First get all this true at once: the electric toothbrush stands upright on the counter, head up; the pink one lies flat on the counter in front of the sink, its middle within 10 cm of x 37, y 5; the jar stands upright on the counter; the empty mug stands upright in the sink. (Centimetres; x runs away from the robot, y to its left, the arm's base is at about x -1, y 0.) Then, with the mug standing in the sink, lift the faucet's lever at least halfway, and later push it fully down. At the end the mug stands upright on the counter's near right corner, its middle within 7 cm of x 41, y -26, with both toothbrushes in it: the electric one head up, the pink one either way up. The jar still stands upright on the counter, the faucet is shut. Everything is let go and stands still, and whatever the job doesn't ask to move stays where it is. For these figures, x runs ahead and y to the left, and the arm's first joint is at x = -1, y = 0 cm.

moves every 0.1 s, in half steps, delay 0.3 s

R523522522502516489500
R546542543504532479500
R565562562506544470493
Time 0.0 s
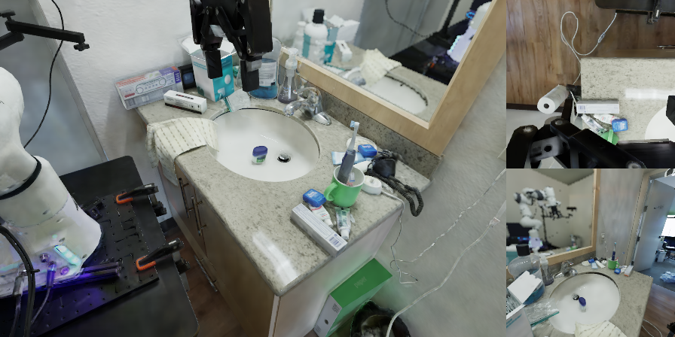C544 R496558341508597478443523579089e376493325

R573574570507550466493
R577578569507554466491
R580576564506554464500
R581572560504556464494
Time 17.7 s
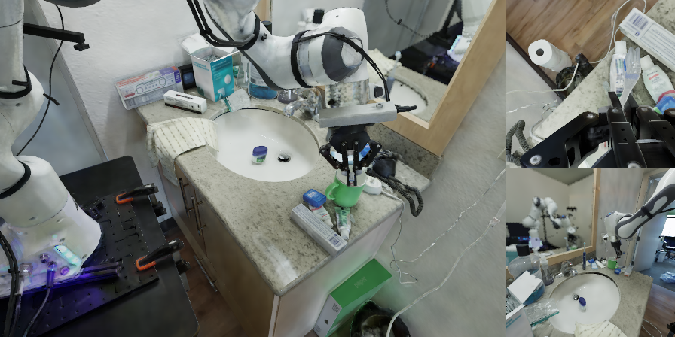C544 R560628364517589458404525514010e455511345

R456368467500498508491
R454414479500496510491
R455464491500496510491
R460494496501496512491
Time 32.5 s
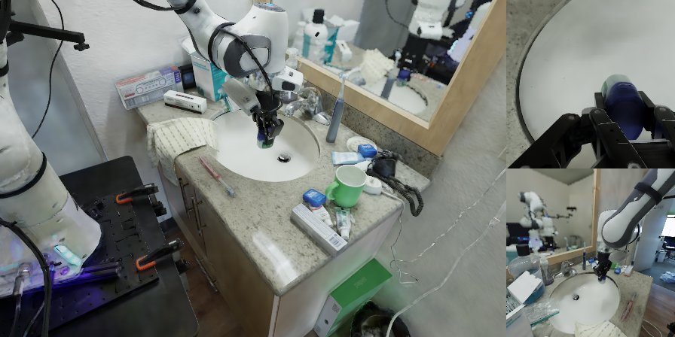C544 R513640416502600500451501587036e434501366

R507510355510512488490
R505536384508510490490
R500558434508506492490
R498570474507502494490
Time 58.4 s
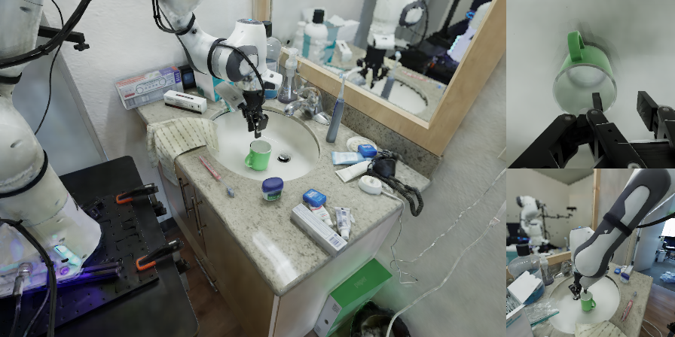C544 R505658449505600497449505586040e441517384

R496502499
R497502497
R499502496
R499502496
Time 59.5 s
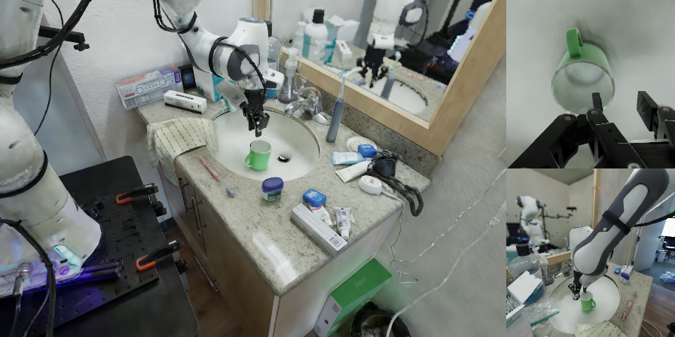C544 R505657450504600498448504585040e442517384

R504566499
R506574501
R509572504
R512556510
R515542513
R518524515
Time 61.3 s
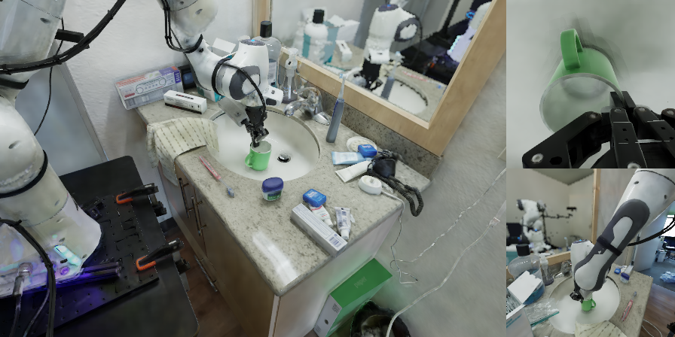C544 R506671450505600498448504585006e446525388

R499380488
R500326463
R494292434
R485284403
R479290384
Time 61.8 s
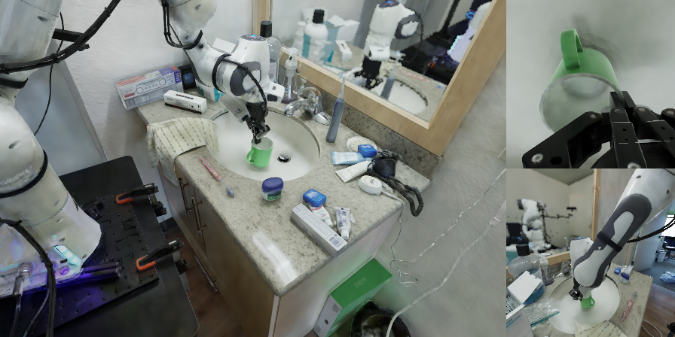C544 R509663451506600500449504586005e444520385

R470354402
R464414430
R462466457497498505495
R466496475497498507495
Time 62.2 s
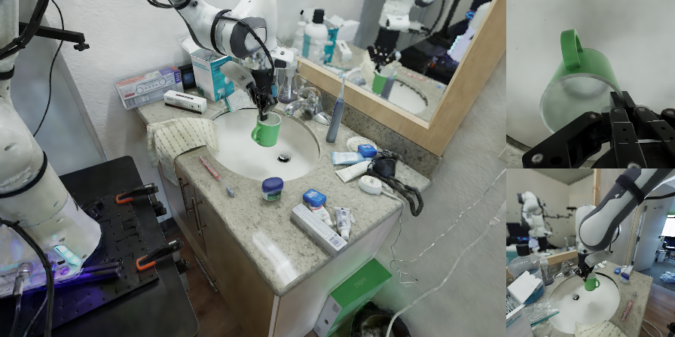C544 R512636443507600499449504586005e437507375

R472502484497498507495
R477498487
R482492492
R487490495
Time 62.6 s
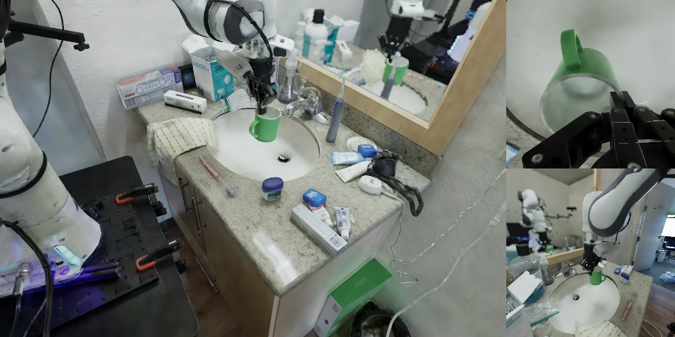C544 R509630437506600498449505586005e432501369

R491488498
R494492499
R498496498
hold
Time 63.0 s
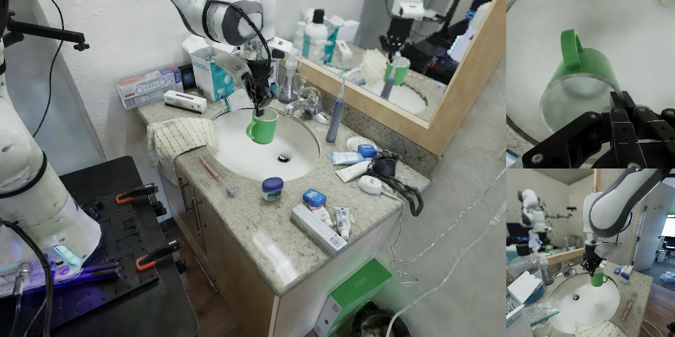C544 R508629436505600498449504586005e431501368

hold
R502504500
R504502501
R504502501
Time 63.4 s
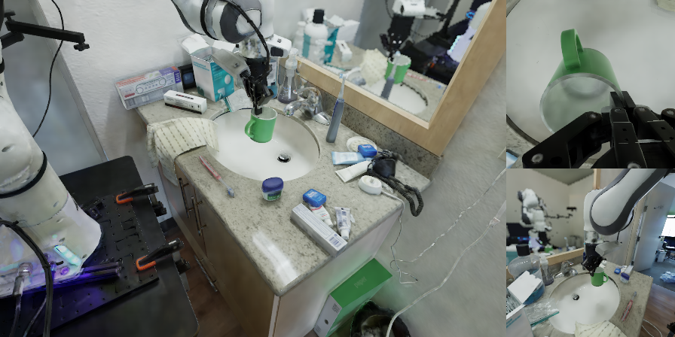C544 R507628436504600498448504586005e431500367

R504502501
R502502502
R503502503
R503502503
R503502503
R503502503
R503502503
R511472457501512496495
R521442409501526494495
R527422363503538493495
R523410333502546491495
R513422317500550492495
R506438314500550492495
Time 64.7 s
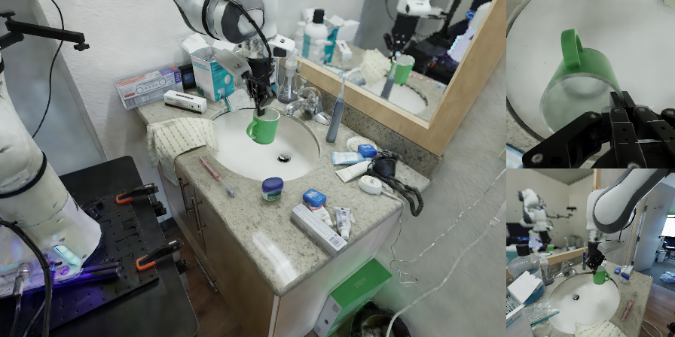C544 R510626430505600498453504588005e429499364

R506462312500550492495
R508480312500548492495
R512490313500548490495
R519494316499548488495
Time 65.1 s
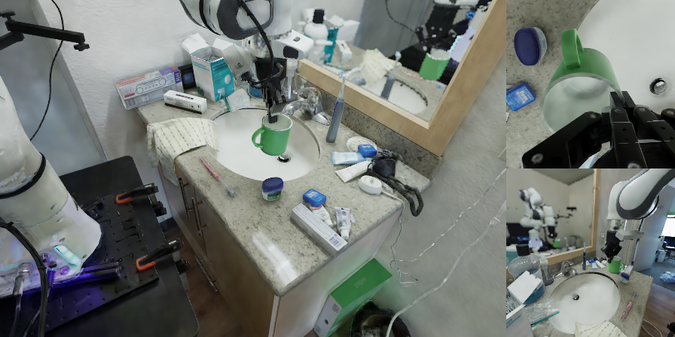C544 R516615405508600498474504597005e422493352

R522496319499548488495
R523496323499548488495
R522516338499546488495
R522536350499542488495
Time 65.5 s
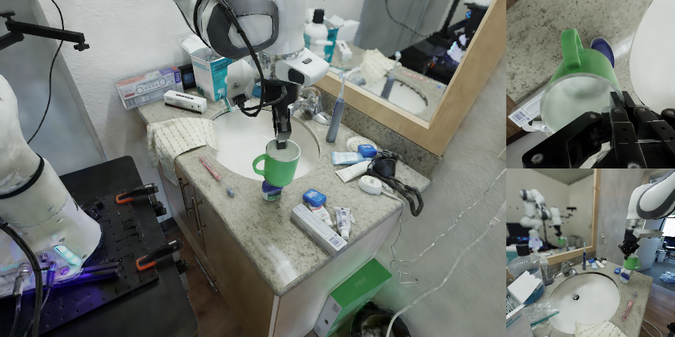C544 R521614373510599496500504600005e417490343

R513578399498530490495
R508612443498518492495
R504622481497510497495
R506618499497506497495
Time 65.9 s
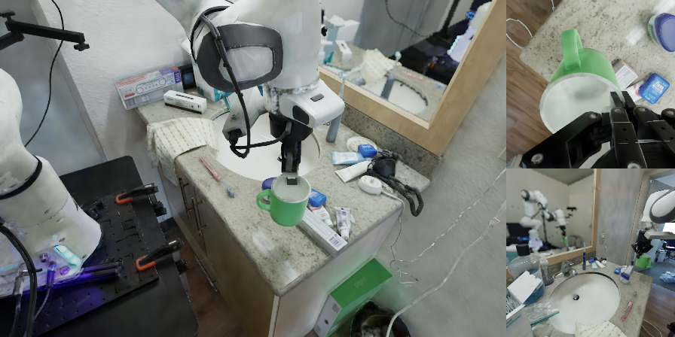C544 R524616351512599495519502598005e417490339

R509590502498506498495
R509564504
R510536506
R511516506
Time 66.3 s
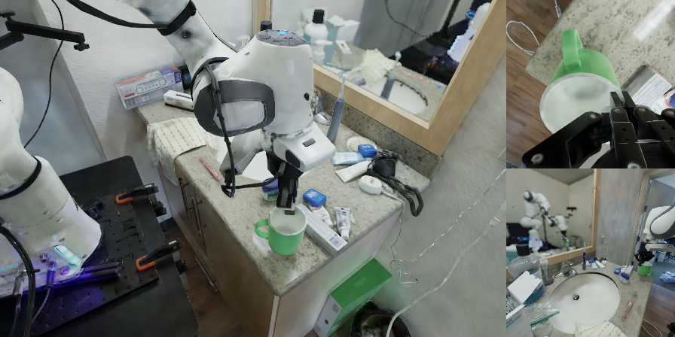C544 R524632345513599494523503597005e425493342

R511504506
R511500506
R507500505501502496540
R505500505501502496540
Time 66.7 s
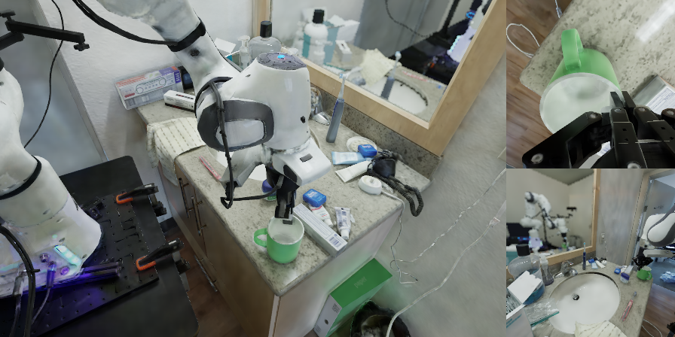C544 R523638345512599493524504597005e431495345

R501500504501502496539
R499502504500502498529
R498502502500502498520
R497502503500502498511
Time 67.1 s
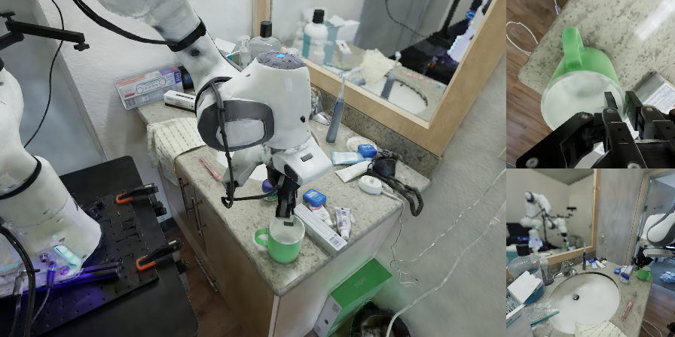C544 R524638346514599493524503597026e431495345

R497502503
R497504503
R497502503
R497502503
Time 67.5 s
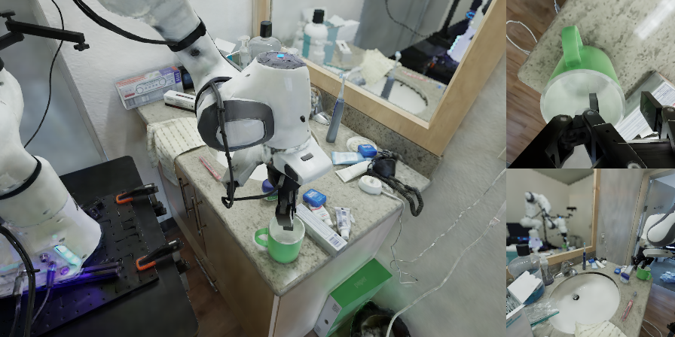C544 R524638346514599493524503597046e431495345

hold
hold
R501500494
R501500494
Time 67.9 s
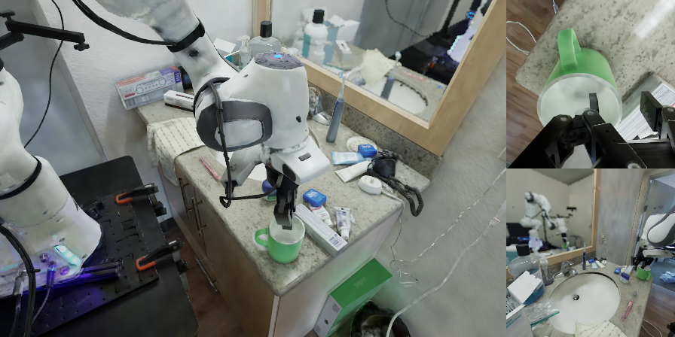C544 R524638347514599494525503597046e431495345

hold
hold
hold
hold
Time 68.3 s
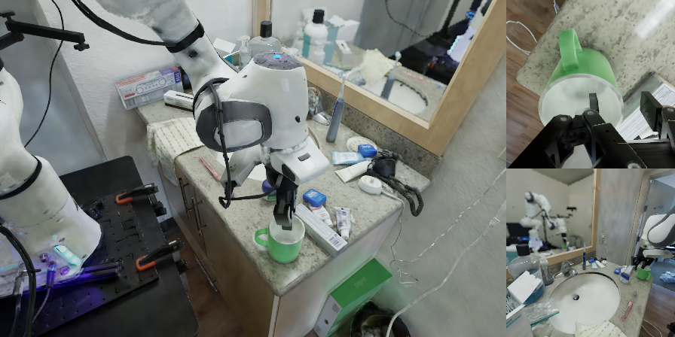C544 R524638346515599493525503597046e431495345

R503442503500498492500
R503386503498494482500
R511356543498492472500
R510346582499492466500
R512386628501492467500
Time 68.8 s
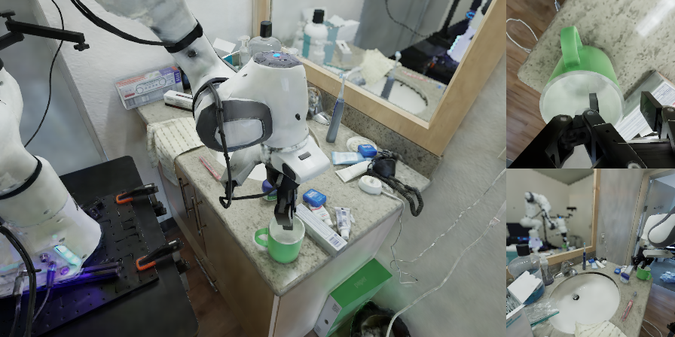C544 R525636346517598492524504597046e429494344

R516432658500492471500
R528468672500492471505
R541490675498494472505
R557496674498494472505
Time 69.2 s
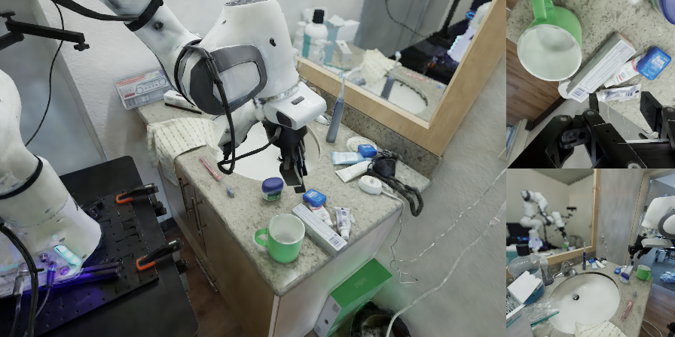C544 R530615361536593492519501598046e417490341

R569498675496494472500
R576498680496494472500
R579500681496496470500
R581498681494496471500
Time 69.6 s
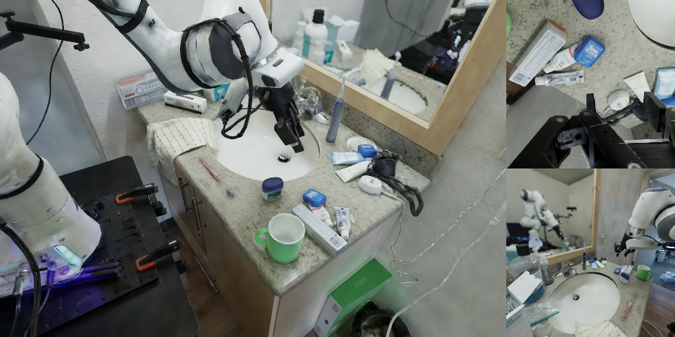C544 R533613388550586494514499599052e420492346

R583496680493498469500
R583494682493498469506
R583494682493496467506
R568498631495498477500
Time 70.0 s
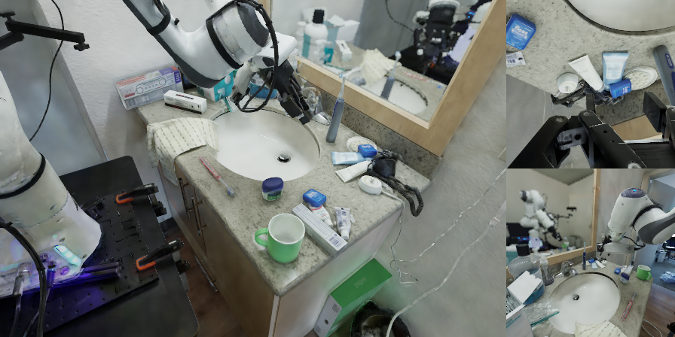C544 R539613412561579496509498600052e428496356

R552500577495502485500
R539500528496504493500
R532494505497504495500
R524490499497504497500
